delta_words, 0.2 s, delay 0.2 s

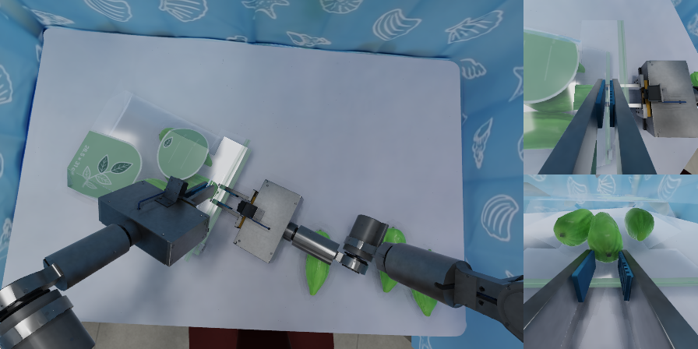R -66 612 26, -84 33 43, 45 0 89, 27. L -89 533 32, 49 78 40, 85 -32 -42, 5. Camera 637, 4 99 12, 100 -4 0

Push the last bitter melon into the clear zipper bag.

R left 23 away 11 close 1 L right 0 tipaway 0 close 5
